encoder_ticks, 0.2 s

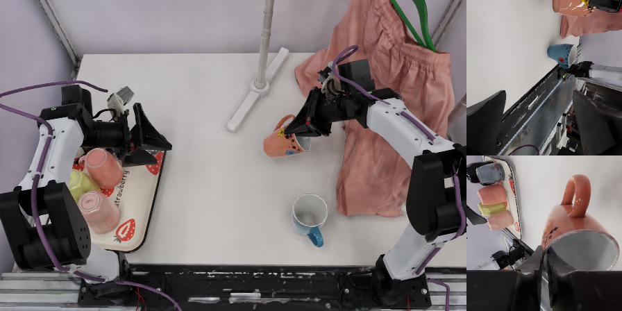R joints 12 98 73 -29 -40 37, 354 -96 160, 29 73 -63, -6 -64 -77, 6. L joints 11 86 66 -58 57 0, 274 214 190, 27 -81 -52, -7 -56 83, 83. Camera -170 17 948, 50 3 -87, 1 -100 -3
2182,3167,2877,1714,1596,2469,6,2176,3022,2800,1384,2702,2048,83

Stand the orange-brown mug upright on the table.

2182,3204,2966,1613,1650,2407,0,2240,3072,2865,1192,2599,2205,83
